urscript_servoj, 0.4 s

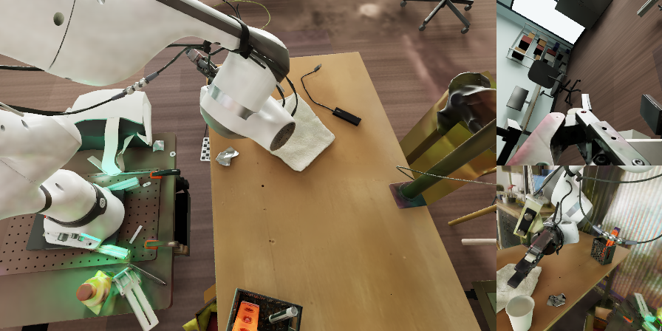R joints -40 6 48 -133 64 84 102, 336 300 246, -52 84 -16, 49 14 -86, 54. Camera 432 -267 724, 3 47 -88, 100 -6 0
servoj([-0.6931, 0.0992, 0.8373, -2.3269, 1.1084, 1.4736, 1.7747])
rq_move(98)

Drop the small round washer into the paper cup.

servoj([-0.6321, 0.0590, 0.8884, -2.3242, 0.7675, 1.6395, 1.2541])
rq_move(151)
